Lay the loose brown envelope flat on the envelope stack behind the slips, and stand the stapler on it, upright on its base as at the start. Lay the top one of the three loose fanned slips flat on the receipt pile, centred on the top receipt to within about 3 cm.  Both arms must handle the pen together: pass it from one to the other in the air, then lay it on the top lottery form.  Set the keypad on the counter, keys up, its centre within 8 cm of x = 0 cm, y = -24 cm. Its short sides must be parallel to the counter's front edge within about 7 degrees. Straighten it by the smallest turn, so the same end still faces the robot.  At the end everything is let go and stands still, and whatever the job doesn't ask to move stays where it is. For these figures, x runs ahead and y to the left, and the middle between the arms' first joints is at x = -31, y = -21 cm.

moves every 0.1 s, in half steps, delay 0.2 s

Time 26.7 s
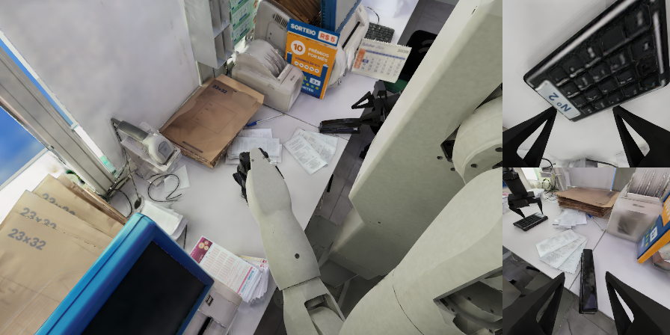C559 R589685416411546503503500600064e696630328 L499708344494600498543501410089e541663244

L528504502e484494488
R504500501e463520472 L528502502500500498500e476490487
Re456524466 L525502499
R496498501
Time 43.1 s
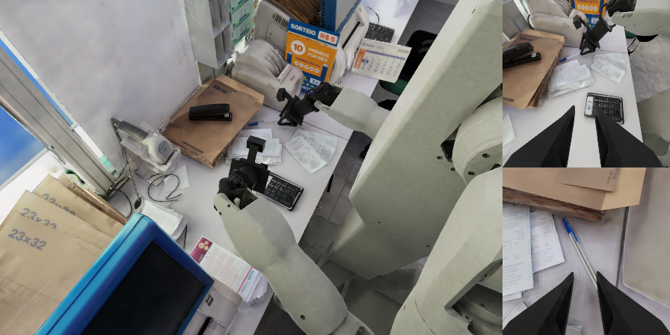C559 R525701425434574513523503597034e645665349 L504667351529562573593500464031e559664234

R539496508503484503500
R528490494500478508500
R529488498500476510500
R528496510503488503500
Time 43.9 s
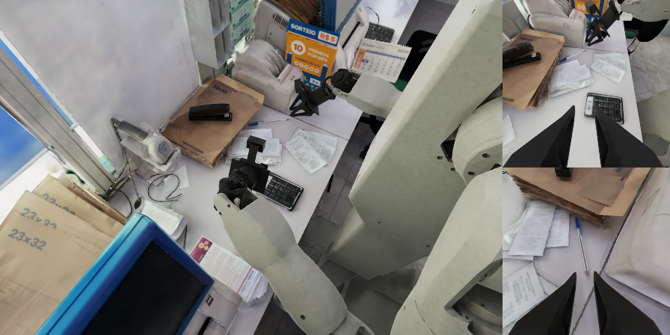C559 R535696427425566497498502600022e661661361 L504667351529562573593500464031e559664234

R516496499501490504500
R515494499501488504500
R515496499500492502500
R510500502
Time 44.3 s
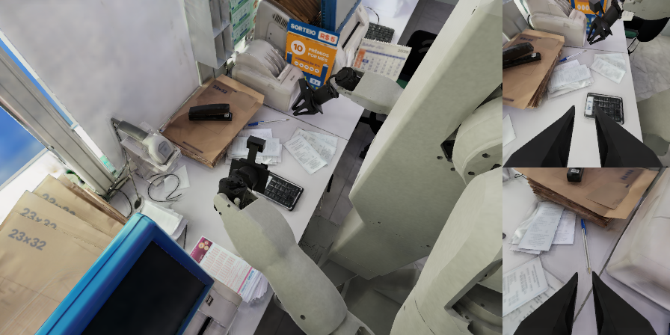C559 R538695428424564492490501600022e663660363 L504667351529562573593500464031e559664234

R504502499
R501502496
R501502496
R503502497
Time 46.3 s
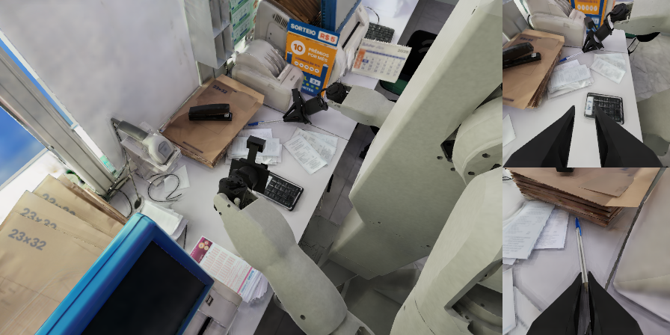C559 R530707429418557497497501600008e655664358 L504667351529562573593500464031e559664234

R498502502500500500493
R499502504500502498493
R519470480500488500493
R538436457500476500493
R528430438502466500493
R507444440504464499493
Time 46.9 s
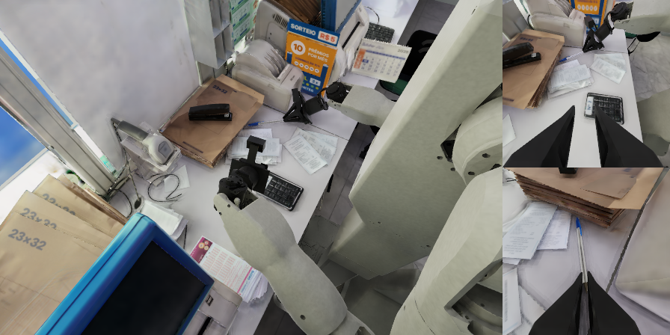C559 R531702424418556490489502599008e657663360 L504667351529562573593500464031e559664234

R483458437502464500493
R472458439502464500493
R477468464502476500493e500496549
R475466464502476502493
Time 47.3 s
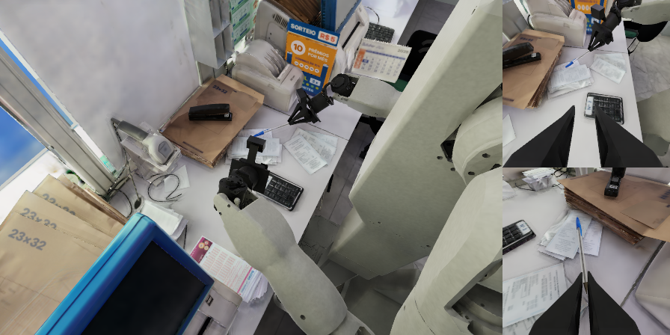C559 R531693410424557469464502593008e663660368 L504667351529562573593500464031e559664234

R474464451502470502493
R476468458502476502493
R476466462502476502493
R475464454502470500493
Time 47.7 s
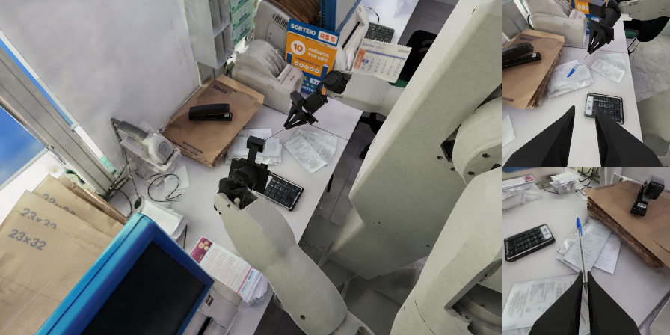C559 R526688401430557457449502586008e661660377 L504667351529562573593500464031e559664234

R478470458502474500493
R473464465502476502493
R475464456502472502493
R478472458502476502493
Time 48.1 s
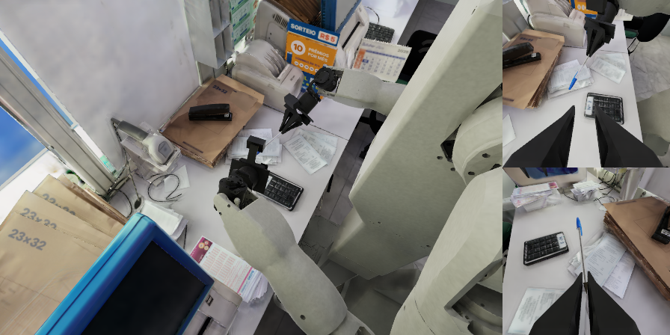C559 R523683394437557447436501577008e657660383 L504667351529562573593500464031e559664234

R477470466502478502493
R477470462502476500493
R478470460502476502493
R483478484502488502493
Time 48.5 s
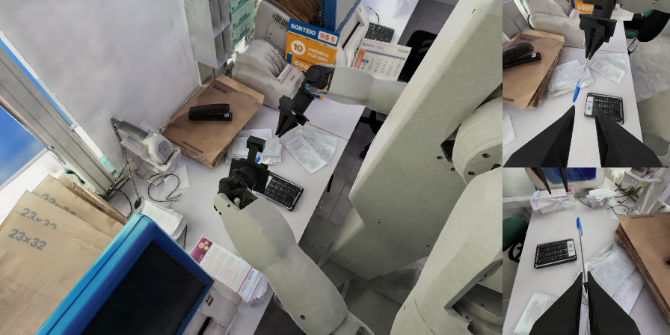C559 R518678382450557435422502562008e651661389 L504667351529562573593500464031e559664234

R488484487502488502493
R492486480500486500493
R491486477500486500493
R489484485502490502493
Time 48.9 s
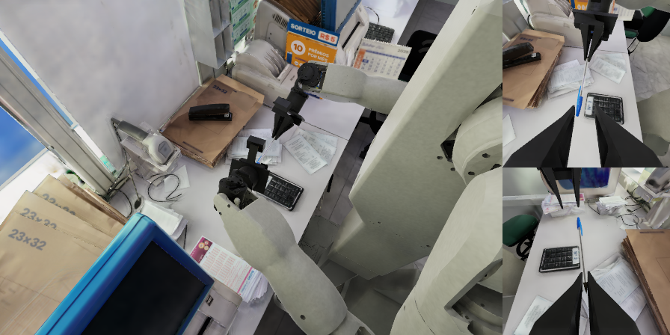C559 R516675379455557431417501556008e646661393 L504667351529562573593500464031e559664234

R492488490502492502493
R494492489500492500493
R494492489500492500493
R494490489500492500493
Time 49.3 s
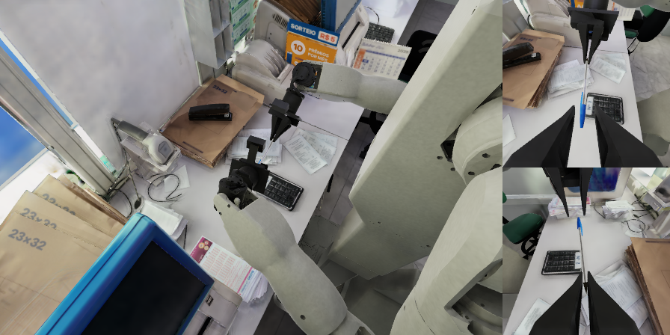C559 R515673376459557429414501551008e642661395 L504667351529562573593500464031e559664234

R494490490500494500493
R497494495
Re501496513
Re504496511
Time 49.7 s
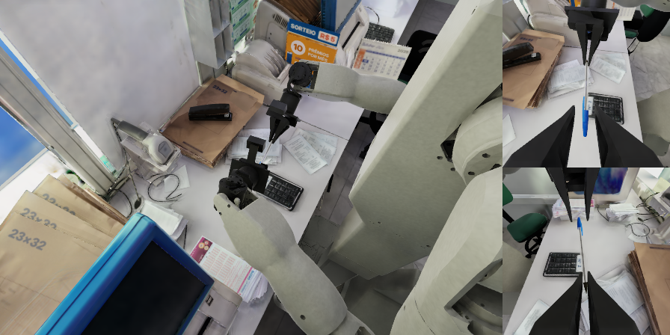C559 R514672374461557427412501548008e640661396 L504667351529562573593500464031e559664234

hold
hold
hold
hold
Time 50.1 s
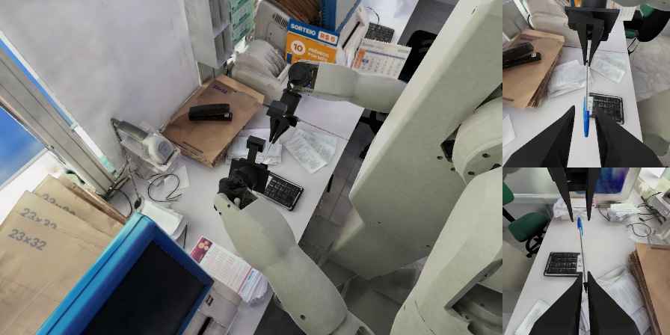C559 R514672374461557427412501547008e640661397 L504667351529562573593500464031e559664235

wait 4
L506512511500502500500
L510520521
L513520523500504500500
L505512515
L503508515
L503510515
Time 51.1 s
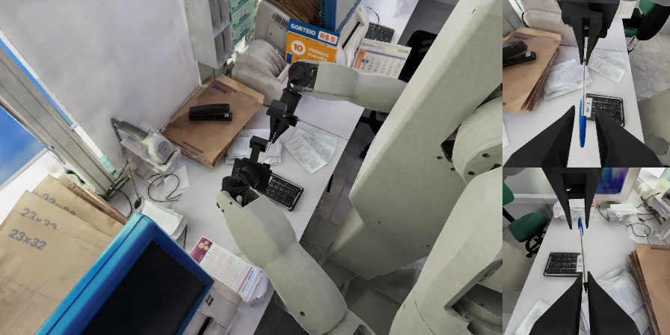C559 R514672374461557427412501547008e640661397 L506671353530563572593499462031e559664235

L507510514502502500500
L505510513
L503510513500502500500
L505510513
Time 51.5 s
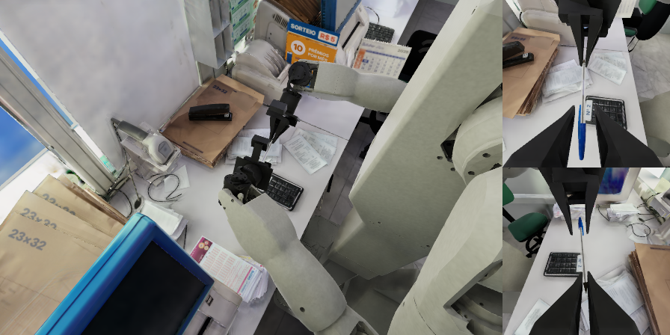C559 R514672374461557427412501547007e640661397 L507672355530562572592500462031e560665237

L504506511
L500502508502502502469
L501500506502502502469
L499500504500500500483
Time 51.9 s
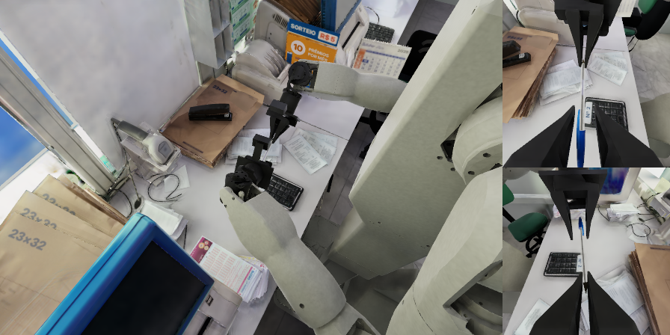C559 R514672374461557427412501547007e640661397 L508674357531562572592500460017e560665237

L502500502500502500491
L503500503500502500491
L503500503500500500491
hold
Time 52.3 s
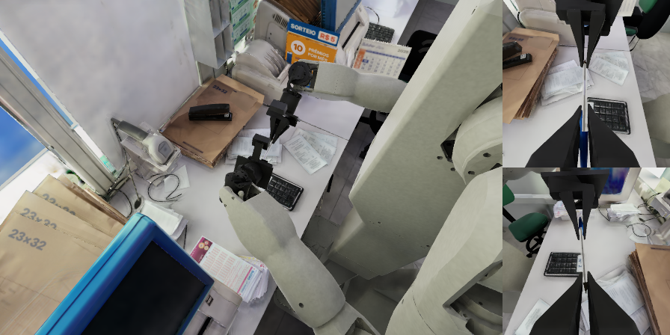C559 R514672374462557427412501547007e640661397 L507674357530562572592501461009e559665238

hold
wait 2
R500500500500500502520
R500500500500500500520
R500502498500500500517
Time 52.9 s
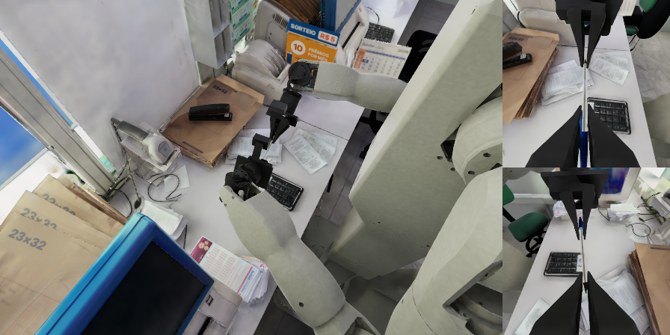C559 R514672374461557428412501548017e640661397 L508674357530563572592501461009e559665238

L495500497
L495500497
L497500497
hold
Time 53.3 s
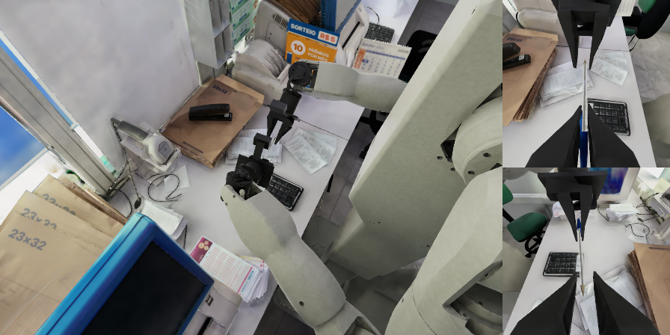C559 R514672374461557428412500548026e640661397 L508674358530562572592501460009e560665238

R516498522 L488496471500496500491
R532496542500504500500 L477492444500492500491
R535498546 L478496440498492500491
R550518517503510497500 L490502453498486500491
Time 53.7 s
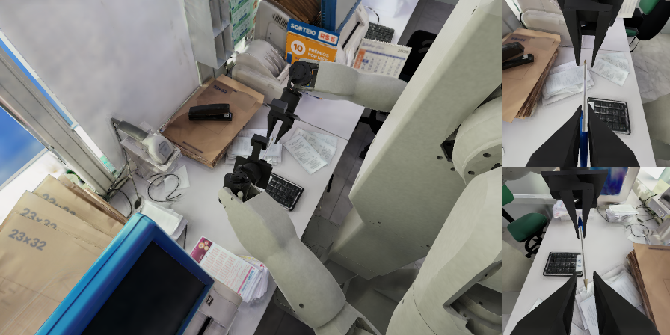C559 R515671378459556428413500549026e643660397 L505672354528561574593501464009e561665236

R561532491503514497500 L494502464500476498491
R567540482501516496500 L495504466500474498491
R571546483499516494500 L500506469501476496491
R570540489501518496500 L497504467500474498491
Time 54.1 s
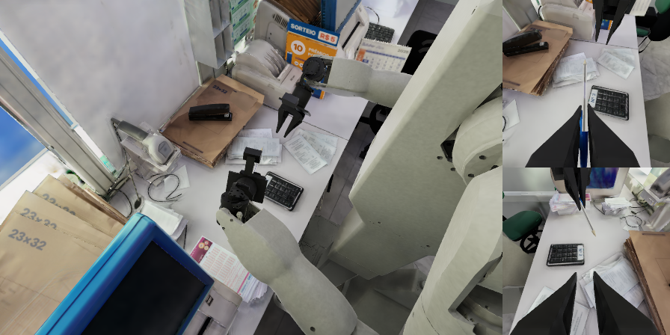C559 R525675380454558433417500556026e655657395 L501673344517562576597501477009e568663230

R564536487503516497500 L493502466498474500491
R567538482501516496500 L497504469498476498491
R567540482501518496500 L493502468500474498491
R565538485501518496500e576466451 L491502467500474498491
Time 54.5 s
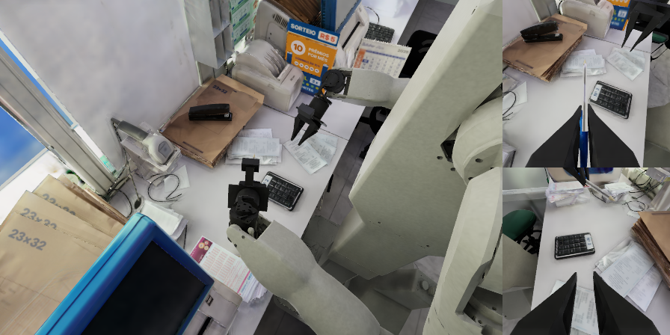C559 R538683380447561441426500568026e672652384 L498673337502562578600501497009e581661229

R567538482501516496500e574462451 L495504466500474498491
R569536484501516496500 L493502466500472500491
R564534487501516496500 L493504466500474500491
R565536483499518496500 L495504468500474498491
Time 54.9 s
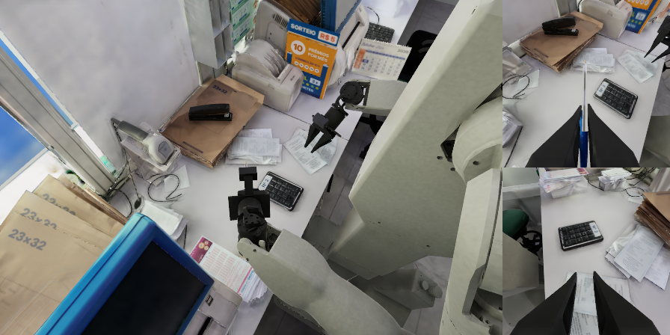C559 R549689379441563449434500575026e684646375 L496672331488562578599501514009e591660231

R567536486500518498500 L492504463498472498491
R564536487501516496500 L491504465498474498491
R540522486499508496500 L491508457500470498491
R514506493 L485510446500464500491
